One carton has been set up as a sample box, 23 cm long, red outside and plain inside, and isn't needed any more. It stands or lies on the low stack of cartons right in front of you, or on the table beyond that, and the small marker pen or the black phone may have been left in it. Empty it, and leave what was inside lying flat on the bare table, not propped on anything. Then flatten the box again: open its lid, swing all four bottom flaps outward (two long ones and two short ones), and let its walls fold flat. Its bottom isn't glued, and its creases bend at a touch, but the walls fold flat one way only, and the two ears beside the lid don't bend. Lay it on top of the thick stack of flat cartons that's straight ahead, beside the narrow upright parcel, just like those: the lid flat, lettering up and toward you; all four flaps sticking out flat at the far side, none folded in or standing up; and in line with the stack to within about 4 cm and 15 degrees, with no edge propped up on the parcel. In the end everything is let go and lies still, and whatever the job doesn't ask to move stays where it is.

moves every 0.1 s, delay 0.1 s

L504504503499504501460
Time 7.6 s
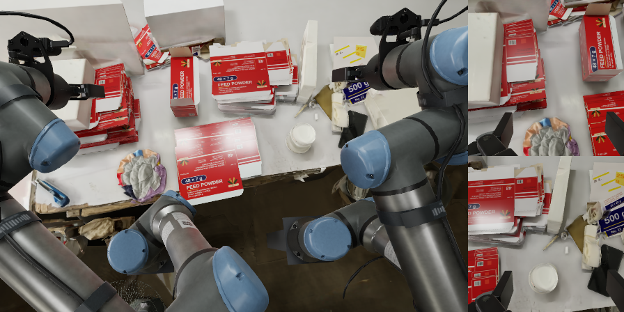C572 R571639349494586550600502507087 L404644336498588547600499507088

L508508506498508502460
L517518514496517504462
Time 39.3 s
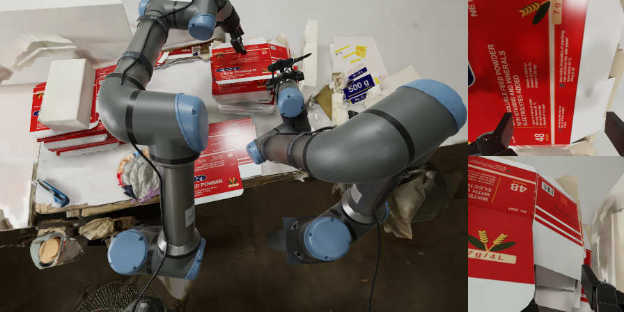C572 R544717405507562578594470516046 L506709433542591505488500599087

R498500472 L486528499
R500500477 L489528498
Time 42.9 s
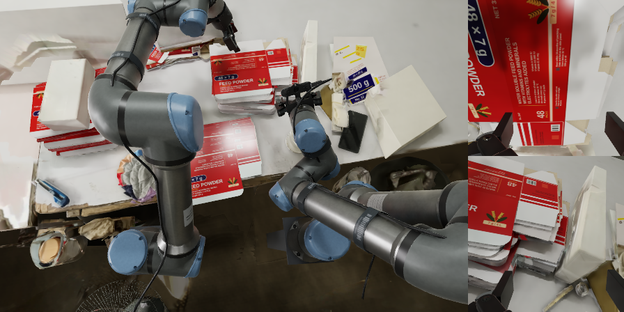C572 R551701374507562578594470516087 L500704432542591505488500599087

hold
hold
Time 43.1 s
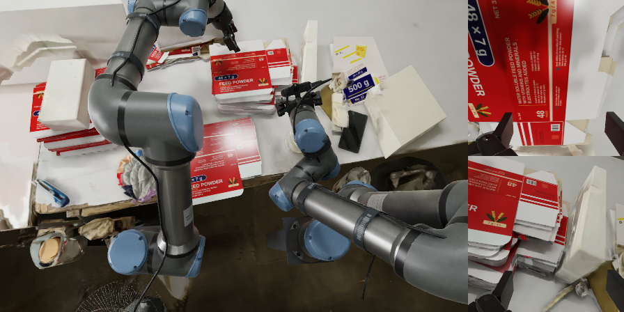C572 R551701374507562578594470516087 L500704432542591505488500599087

hold
hold
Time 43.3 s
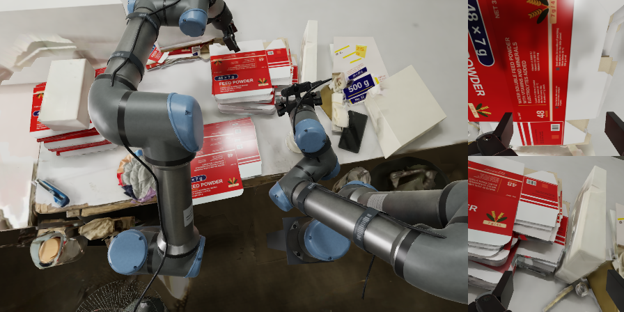C572 R551701374507562578594470516087 L500704432542591505488500599087

hold
hold
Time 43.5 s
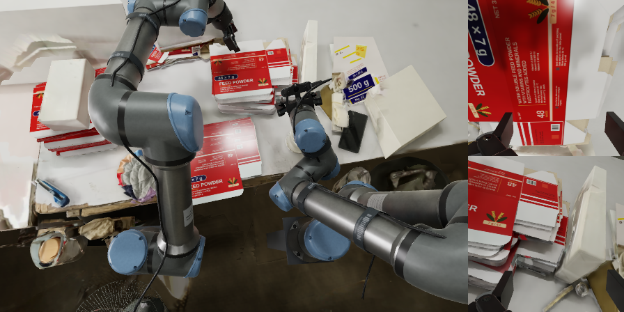C572 R551701374507562578594470516087 L500704432542591505488500599087

hold
hold
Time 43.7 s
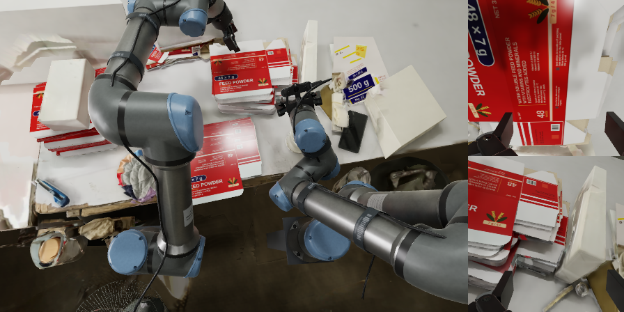C572 R551701374507562578594470516087 L500704432542591505488500599087

hold
hold
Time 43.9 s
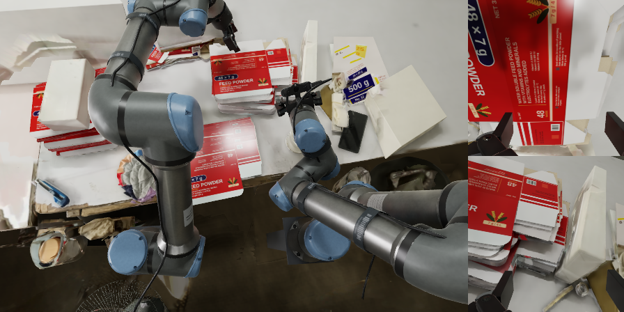C572 R551701374507562578594470516087 L500704432542591505488500599087

done
